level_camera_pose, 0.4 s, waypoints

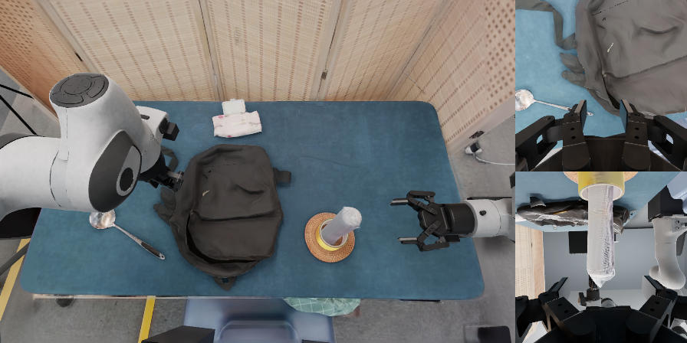R 338 683 170, -99 14 0, 0 -1 -100, 85. L -225 597 237, 0 100 0, 96 0 -27, 40. Camera 888, -1 91 41, 100 1 0
R584671292401514500500499400085 L444649309500600500596500473040

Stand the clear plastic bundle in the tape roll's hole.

R584670292401514500500500400085 L444649309500600500596500474040
